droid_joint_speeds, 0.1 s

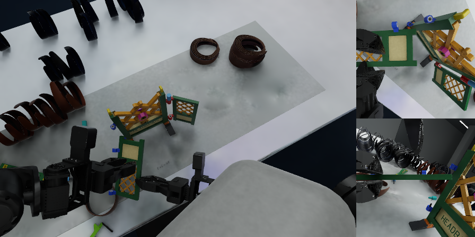R joints 23 -21 36 -120 -61 11 -5, 293 102 134, 63 73 -26, 19 -47 -86, 10. L joints -55 66 -57 -127 118 60 31, 342 102 214, 19 -51 -84, -66 -70 27, 30. Camera 165 21 872, 34 -17 -93, -44 -90 0

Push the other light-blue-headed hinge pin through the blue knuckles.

[0.04, -0.01, -0.08, 0.04, -0.29, 0.01, 0.16, 1.00, 0.00, 0.14, 0.10, 0.00, -0.35, 0.17, -0.53, 0.65]
